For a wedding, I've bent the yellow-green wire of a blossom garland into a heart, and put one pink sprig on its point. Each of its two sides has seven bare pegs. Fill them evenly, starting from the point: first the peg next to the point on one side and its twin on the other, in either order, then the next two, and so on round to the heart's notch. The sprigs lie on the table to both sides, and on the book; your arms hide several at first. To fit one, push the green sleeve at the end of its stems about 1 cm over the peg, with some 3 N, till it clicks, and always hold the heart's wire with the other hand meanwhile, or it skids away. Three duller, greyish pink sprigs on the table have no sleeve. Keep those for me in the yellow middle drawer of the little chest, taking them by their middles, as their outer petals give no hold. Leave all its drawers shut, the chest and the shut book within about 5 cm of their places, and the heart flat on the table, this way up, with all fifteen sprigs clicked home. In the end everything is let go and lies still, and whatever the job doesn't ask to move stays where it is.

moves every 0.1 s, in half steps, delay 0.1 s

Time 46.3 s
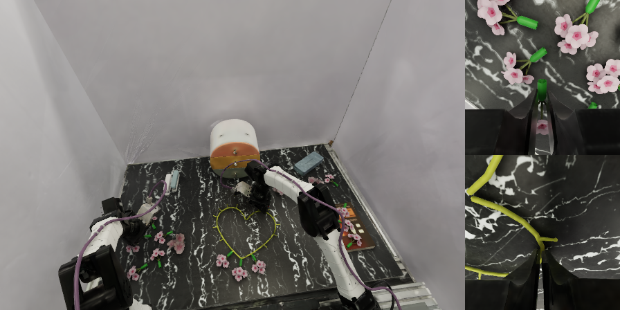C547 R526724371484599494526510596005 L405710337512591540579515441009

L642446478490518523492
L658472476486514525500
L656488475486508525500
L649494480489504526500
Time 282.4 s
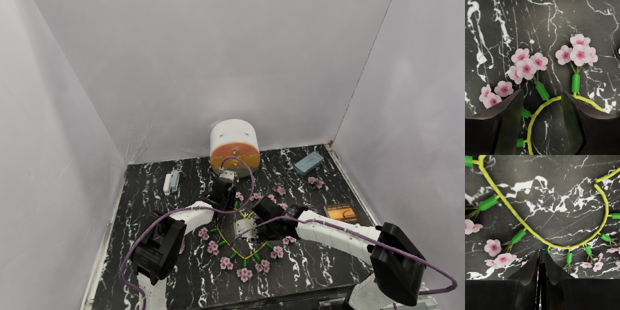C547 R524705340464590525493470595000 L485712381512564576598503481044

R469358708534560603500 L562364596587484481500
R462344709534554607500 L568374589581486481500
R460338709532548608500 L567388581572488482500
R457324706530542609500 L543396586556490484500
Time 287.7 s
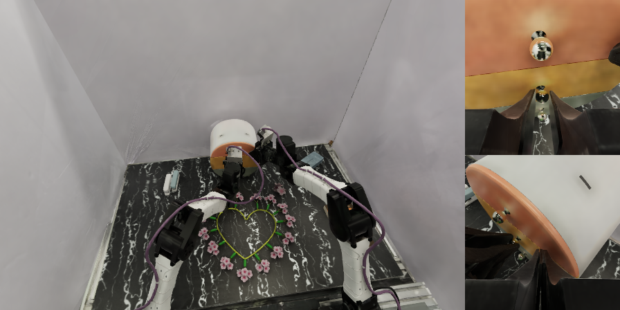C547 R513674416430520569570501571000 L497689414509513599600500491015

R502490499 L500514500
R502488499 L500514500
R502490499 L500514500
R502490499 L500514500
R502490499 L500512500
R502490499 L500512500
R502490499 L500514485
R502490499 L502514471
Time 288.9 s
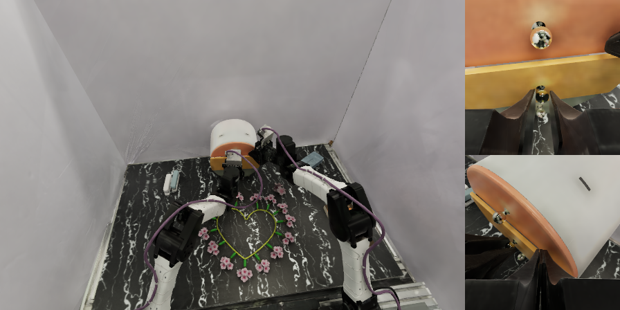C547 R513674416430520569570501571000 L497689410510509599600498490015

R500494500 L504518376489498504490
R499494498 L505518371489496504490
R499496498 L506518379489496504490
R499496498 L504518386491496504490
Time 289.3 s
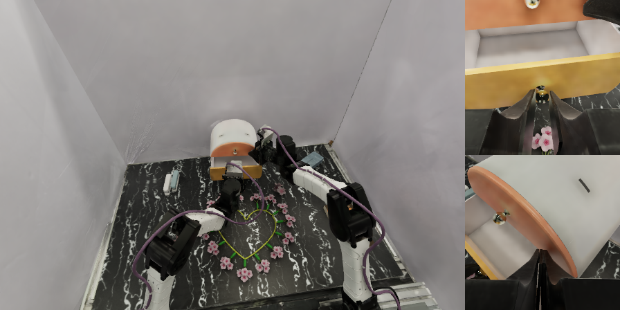C547 R513674416430519569570501571000 L498689395510510599600498490015

R502496499 L502516409491498504490
L500516429491498504490
R502496499 L499516453491498504490
L499516466491500504490
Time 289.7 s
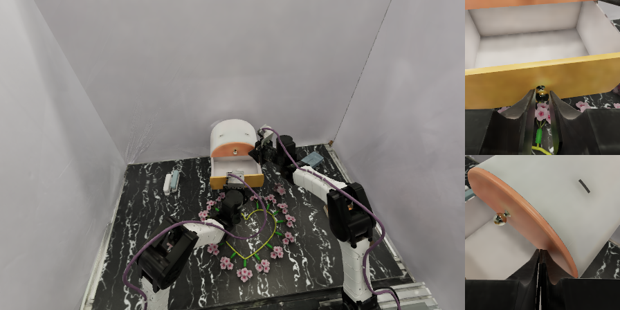C547 R513673416430519569570501571000 L499689384509510599600499491015

L499516470491500504490
L499516470491500504490
L497516471491500504490
L497514471491500504490
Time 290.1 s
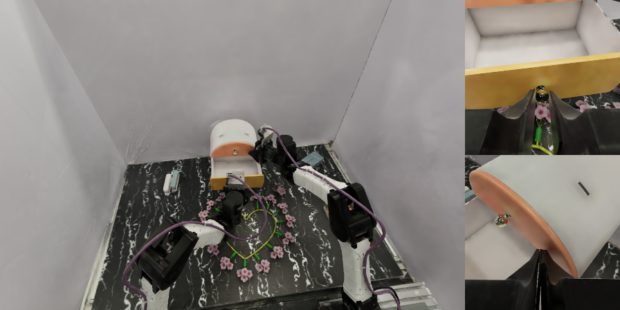C547 R513673416430519569570500571000 L499689383509510599600499491015

L497514475491500504490
L499512486493500503490
L497514493494500502490
L497512497
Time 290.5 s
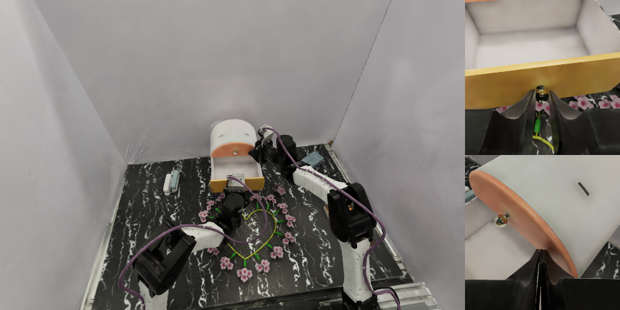C547 R513673416430519569570500571000 L499689380509512599600499491015

L497512499
L497510499
L497510499
L497510499
L497510499
L497508499
L498508501
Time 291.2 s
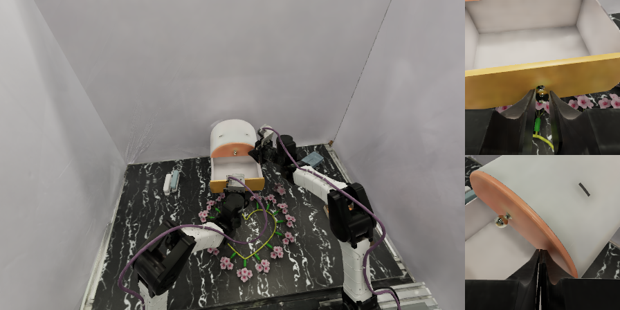C547 R512673416429519568569501572000 L499689380509512599600498491015

L498506501
L498506501
L498506501
L498506501
L498506501
L498506501
L498504501
L500504500
L500504500
L500504500
hold
R511494489 L500504500499500503526
R522488479 L502504499499500503526
R558474445497502497500 L500502500499500503524
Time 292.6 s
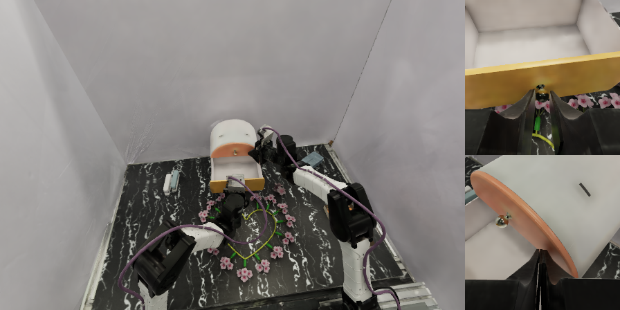C547 R513673415429519568569501572000 L498693379509516598600501491027

R588458418493500494500 L509460512512500493500
R624468401479504485500 L514426503522498485500
R643484394465504477500 L518422486523500482500
R636546403444504468540 L508424454519498484500
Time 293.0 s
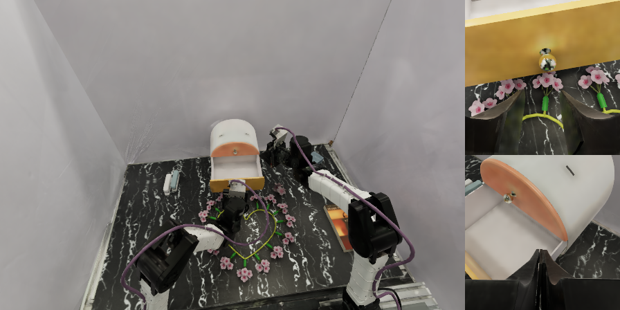C547 R527664405433522571573500568000 L497700377508525597599506491040

R624612410424504461540 L498426423516498485500
R587686453411506456540 L449420430497496488500
R556718489407508455530 L402418449481494490500
R530718516418512457526 L355432461459494495500
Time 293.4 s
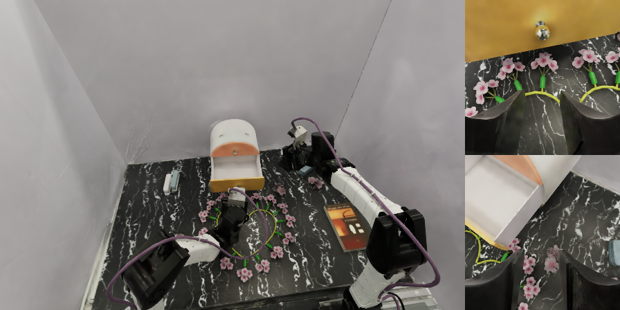C547 R545668397444548567578503563048 L495697366510527596599505488040

R523720519424514459515 L329460458442496501500
R518686502437512465500 L333506431428502507540
R506642498450510472500 L352528408418510509540
R500598489466506479500 L371538388417514507528
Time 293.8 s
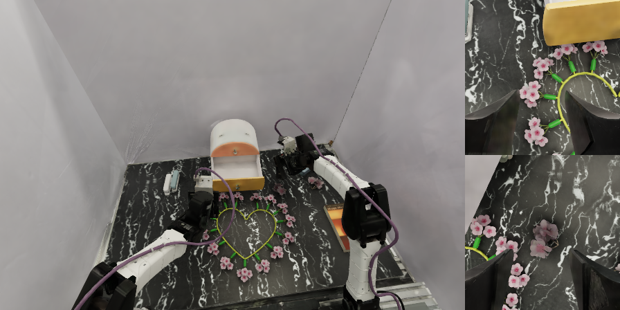C547 R549696403460576551584507554068 L466690360501551586600503497065

R497572486473504485500 L378536376421518508500
R497554482479502491500 L397540382428520507500
R496544484483500496500 L412542393433520505500
R493540483484500498500 L445546427446520504500
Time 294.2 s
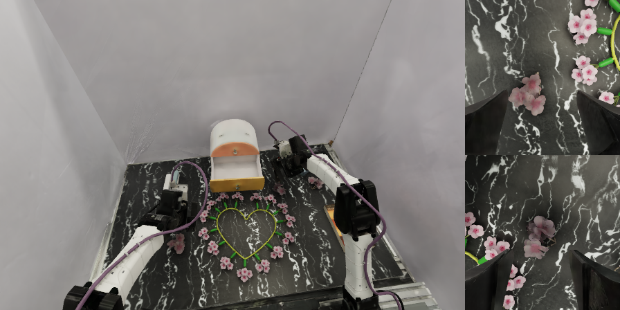C547 R550702403467582547585505552068 L445697345499579561600504497080

R491540484485500500500 L468552457454520503500
R490540485485498500500 L490544487470518501500
R490540485485498500500 L500528506483516500500
R490536487486498501500 L502502521500512500500
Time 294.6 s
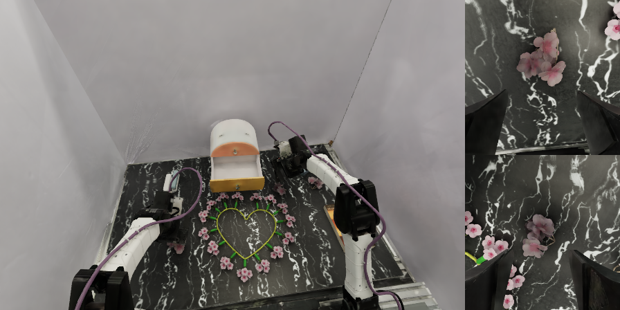C547 R550704403469583545586504551068 L437709332500595530599503490080

R491524488490500502500 L499486530509508501500
R493508494494500502500 L500480532513506499500
R493494498 L500480532513506499500
R494492502 L499480530513506499500
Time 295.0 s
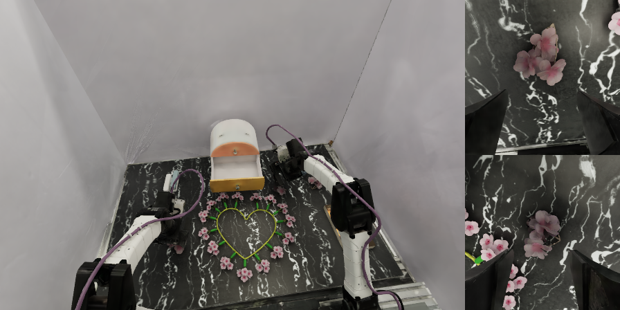C547 R550708401470586540586506551068 L437710331500596527599503489080

R496494501 L499480530513506499500
L500484528511504500500
L502490521509504501500
L501494514506502500500
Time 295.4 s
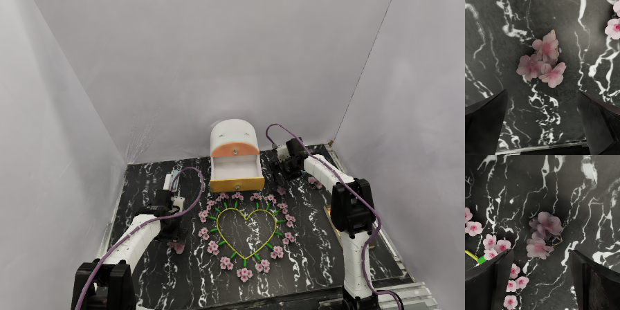C547 R549708401468586540586507551068 L437708334501595530599503487080

L502498510
L502498506
hold
hold
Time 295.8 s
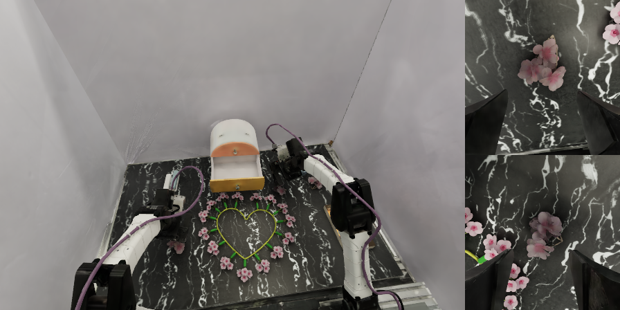C547 R549708401468586540586508551068 L437708335501595532599504486080

hold
hold
R502512499489510500500
R503524497477522503500
R503548497475520501500
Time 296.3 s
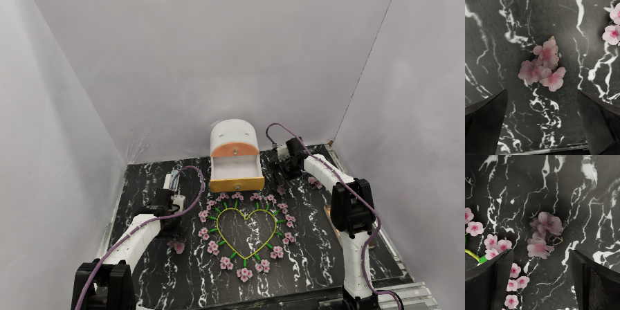C547 R549707402468586540586508550068 L437708335501595532599504486080

R507580486473516498500
R511594478474510493500
R512590482480506493500
R511570489484504493500
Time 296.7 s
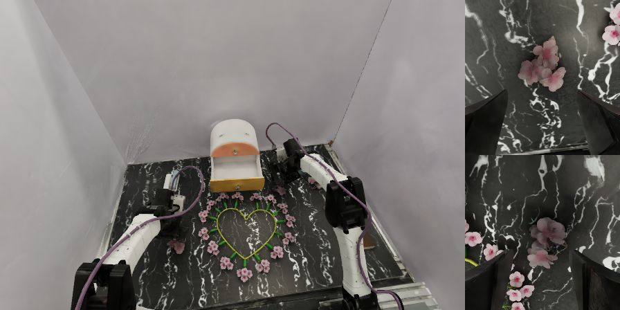C547 R548714402470589534589514543068 L437708335501595532599504486080

R510552492490502496500
R509534496494502496500
R508522499
R508516499
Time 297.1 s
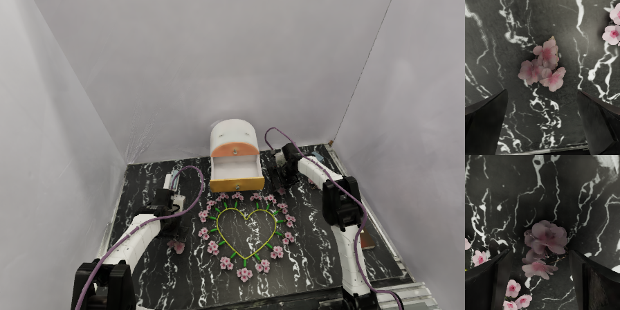C547 R549720401471591530589515542068 L437708335501595532599504486080

R508516499
R508516499499502496460
R508516499499502496460
R508516499499502496460
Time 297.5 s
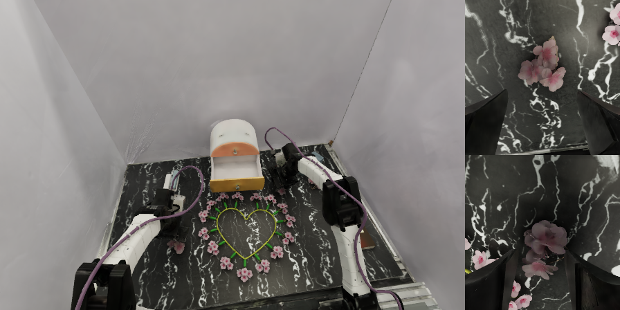C547 R549720401471591530589515542045 L437708335501595532599504486080

R508516499499502496468
R506514500499502496468
R506514498499502498468
R506514498
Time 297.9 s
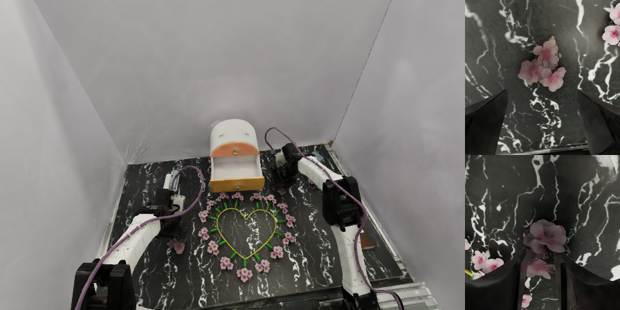C547 R549720401471591530590515542033 L437708335501595532599504486080

R505514496
R504514494
R503514492
R505514491
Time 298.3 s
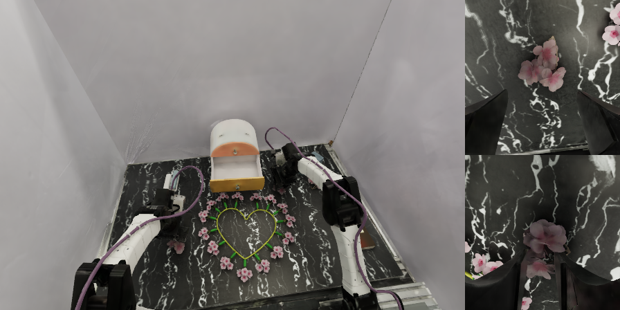C547 R548720402471590531590515542033 L437708335501595532599504486080

R506514489495500498490
R509498490495500498490
R512484487495500498490
R522442485495498498490
R529400482494498496490
R542350481
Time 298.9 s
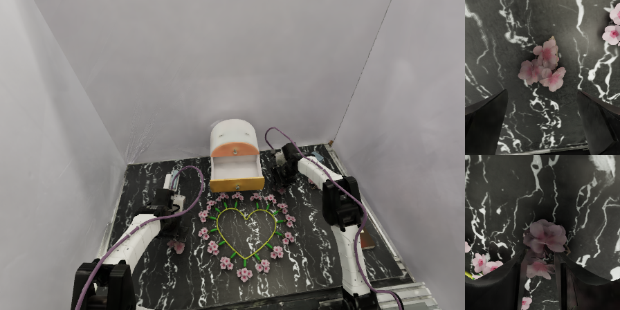C547 R549720401472591530590514541033 L437708335501595532599504486080

R546306490
R545296484510514494490
R542308470515528488490
R531342458524556480490
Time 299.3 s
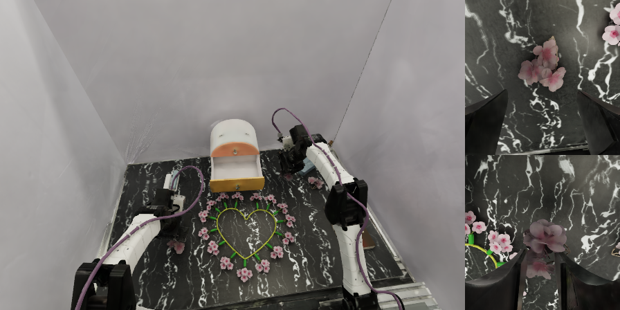C547 R555697404475590536592510538033 L437708335501595532599504486080

R525332464542578477490
R511314478570588481490
R503302497591590485490
R508316514598584493490
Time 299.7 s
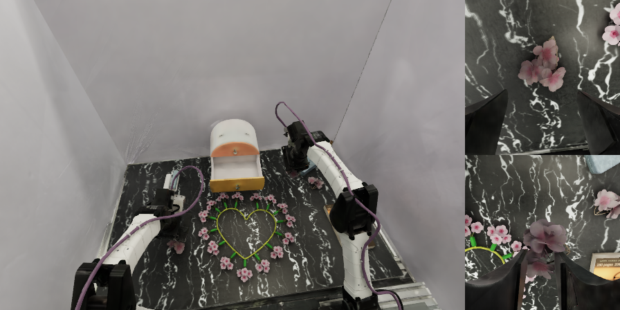C547 R558683398502587549599493509033 L437708335501595532599504486080

R517332526599578500490
R524358527588564504490
R523372519578552506490
R517382515566538508490
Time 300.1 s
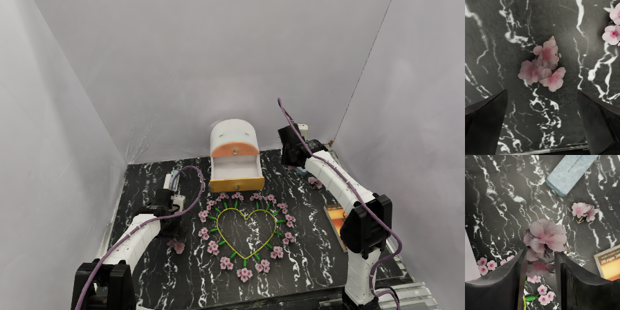C547 R558669399526564573596490475033 L437708335501595532599504486080

R512386508555528508490
R510398503542518509490
R507410497533512508490
R508422493524508507490
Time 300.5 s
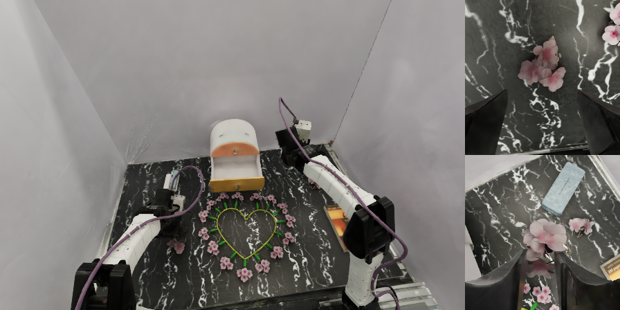C547 R559664402535550579592495462033 L437708335501595532599504486080

R506428489520504507490
R487430488518500508490
R468432489517496506490
R418440494516490507490
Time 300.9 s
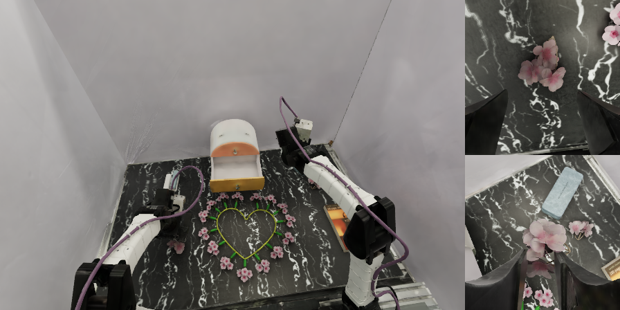C547 R559663402536548580592497461033 L437708335501595532599504486080

R375448500514482507490
R338456509511478506490
R325488509505476502490
R344524508496478495490
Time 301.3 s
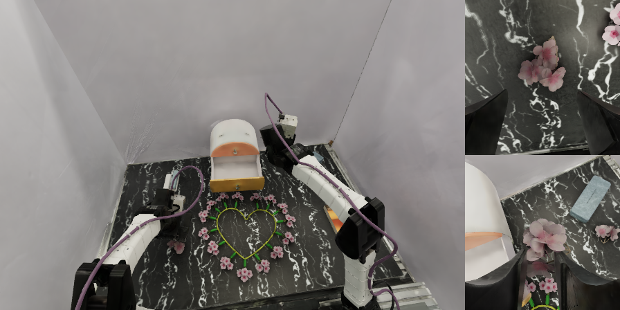C547 R538655403525542587596504471033 L437708335501595532599504486080

R369540507493482492490
R417546507490490491490
R452548508489496489490
R484538504492500490490
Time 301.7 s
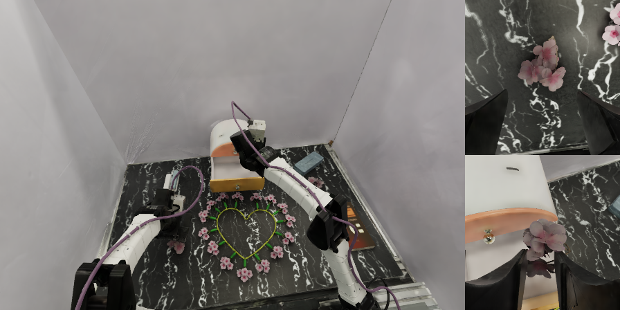C547 R515664405516545588598501482033 L437708335501595532599504486080

R498524501493502492490
R503504497
R503492497
R503488497
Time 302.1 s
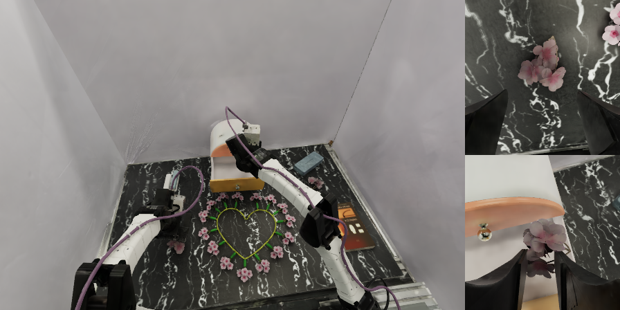C547 R514670406518548586598497482033 L437708335501595532599504486080

R503486497
R503486497
R503486497
R503488497
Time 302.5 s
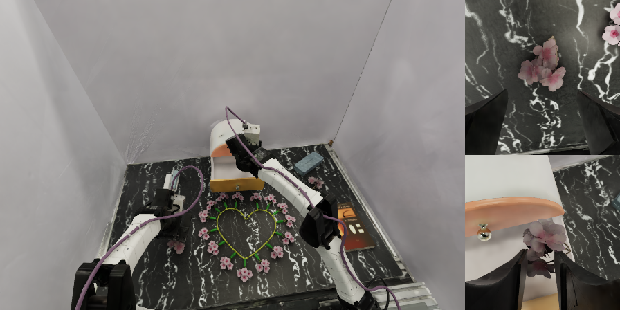C547 R514670406518548586598496482033 L437708335501595532599504486080

R501494497
hold
hold
hold
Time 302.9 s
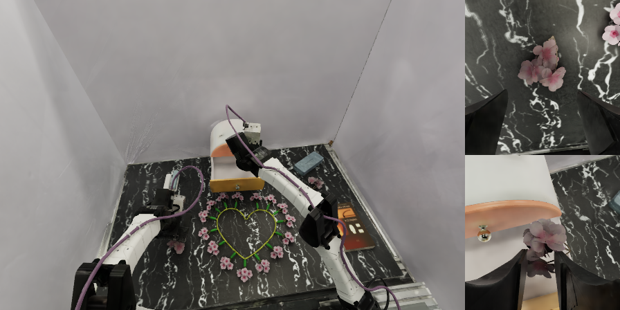C547 R515668406519548586598496481033 L437708335501595532599504486080

hold
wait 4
R498510501499498498507 L500512500502500499500
R497522503 L501524502504500500500
R496538506496500495500 L501546502498500501500
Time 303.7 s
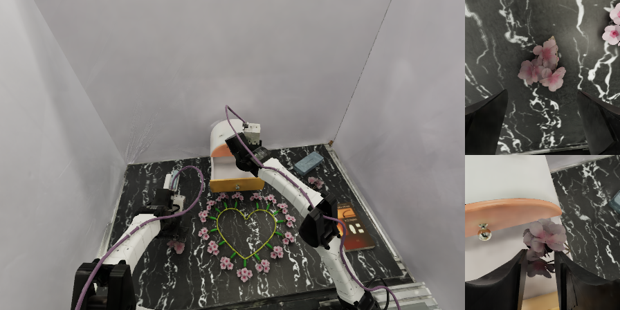C547 R514669406519548586598496481033 L437708335501595532599504486080

R494554507493500492500 L503568501489500500500
R493564509492500490500 L500580500483500500500
R492568507490498491500 L502590499479500502500
R496556506493498492500 L501572497486500501500
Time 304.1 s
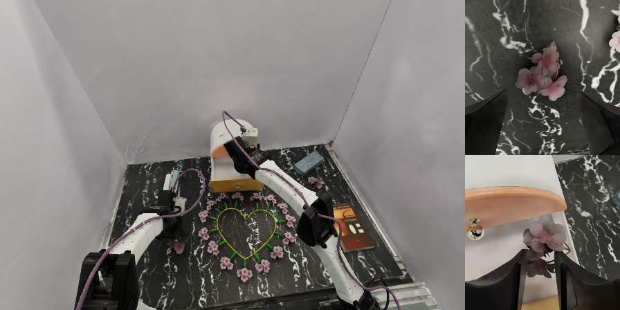C547 R514677406521550584598491481033 L437715336501596528599503486080

R498546505493498494500 L501554497490500502500
R497540503494498496500 L501534497496500500495
R497542503494498496500 L502526495496500500495
R497536503496498495500 L501524491496500500494
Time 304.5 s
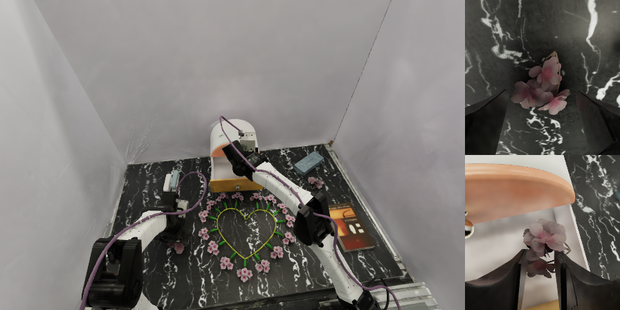C547 R513683407522552582598488481033 L437720336501597524599503486078

R499528503 L501522491496500500494
R499520503 L501522491496500500494
R499516503 L500522489496500500494
R501512502497500499519 L500522489496500500494
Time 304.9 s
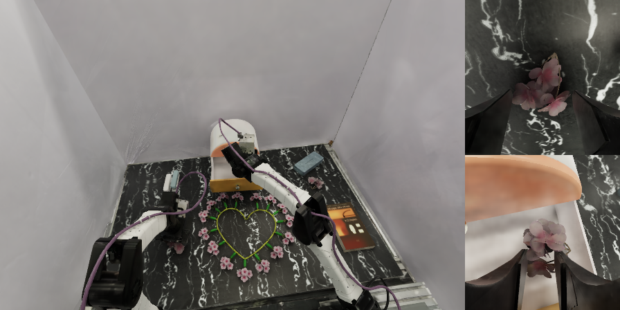C547 R513685407522553582597487482033 L438721337501597524599503486070

R500512500497498499519 L500516489496500501494
R500512500499498498515 L500508496498500501494
R502508499 L500500500500500500494
R502506499 L501498502500500500494
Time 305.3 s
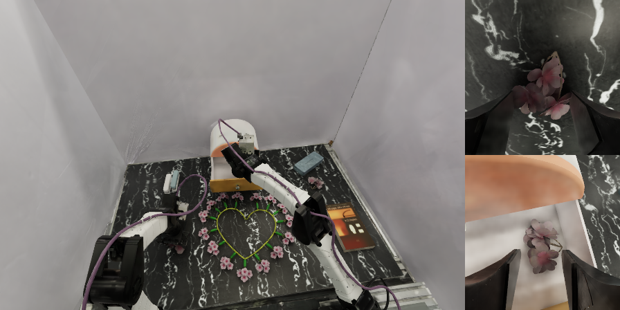C547 R513687407523553581597487482051 L437723335501597522599502486061

L500500500500500500494
R499488503 L500500500500500500494
R500488500 L500498500500500500494
R500490500 L500500500500500500494
